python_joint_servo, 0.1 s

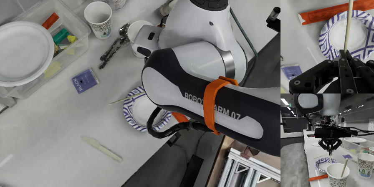R joints 11 -14 -48 -140 6 133 -88, 398 -247 118, 16 19 -97, -75 67 1, 5. Camera 319 -20 768, 15 -29 -95, -90 -44 0
arm.servo_j([0.192, -0.244, -0.839, -2.450, 0.098, 2.315, -1.543])
arm.gripper.move(0.005)

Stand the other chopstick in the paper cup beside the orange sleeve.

arm.servo_j([0.187, -0.259, -0.837, -2.458, 0.093, 2.320, -1.537])
arm.gripper.move(0.000)
